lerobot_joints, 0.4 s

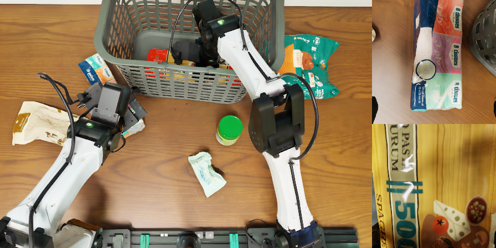R joints 21 143 129 -64 -6 -62, 489 -40 65, 16 17 -97, 98 -10 14, 79. L joints -19 78 47 -31 -11 -52, 314 187 118, 51 7 -86, 53 -81 25, 102. Camera 19 32 902, 33 -3 -94, -1 -100 3
{"right_j1.pos": 21.2, "right_j2.pos": 142.7, "right_j3.pos": 128.7, "right_j4.pos": -63.8, "right_j5.pos": -5.8, "right_j6.pos": -61.9, "right_grip.pos": 73, "left_j1.pos": -19.0, "left_j2.pos": 77.9, "left_j3.pos": 46.8, "left_j4.pos": -31.4, "left_j5.pos": -11.3, "left_j6.pos": -51.6, "left_grip.pos": 95}

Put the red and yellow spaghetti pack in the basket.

{"right_j1.pos": 21.4, "right_j2.pos": 143.4, "right_j3.pos": 128.2, "right_j4.pos": -64.1, "right_j5.pos": -7.6, "right_j6.pos": -61.3, "right_grip.pos": 36, "left_j1.pos": -19.0, "left_j2.pos": 77.9, "left_j3.pos": 46.8, "left_j4.pos": -31.4, "left_j5.pos": -11.3, "left_j6.pos": -51.6, "left_grip.pos": 94}
